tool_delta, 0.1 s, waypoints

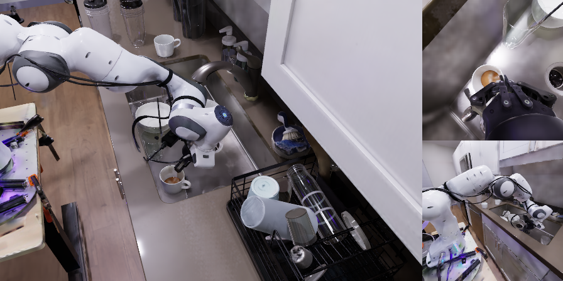R -116 932 766, -45 88 15, 48 10 87, 6. Camera 805, 0 72 70, 100 0 0

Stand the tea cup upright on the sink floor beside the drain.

R513517463489503520494
